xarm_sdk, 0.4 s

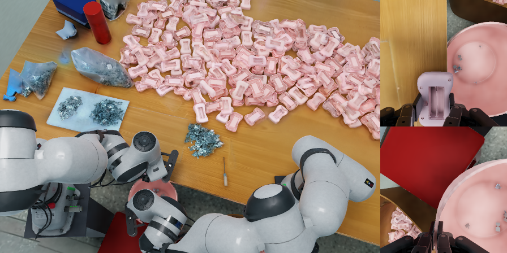R -106 87 -66, -8 -3 -100, 98 17 -9, 7. L 91 98 16, 2 1 -100, -95 32 -1, 42. Camera -264 -29 1292, 39 -2 -92, -2 -100 1
right.set_servo_cartesian([-105.7, 86.9, -66.5, -175.0, 0.9, 99.8])
right.set_gripper_position(66)
left.set_servo_cartesian([90.9, 97.9, 15.5, -179.4, 0.9, -108.8])
left.set_gripper_position(402)

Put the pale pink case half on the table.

right.set_servo_cartesian([-173.9, 97.1, -42.7, -175.1, 0.4, 92.8])
right.set_gripper_position(0)
left.set_servo_cartesian([101.9, 100.9, 32.2, -179.6, 0.4, -108.3])
left.set_gripper_position(304)
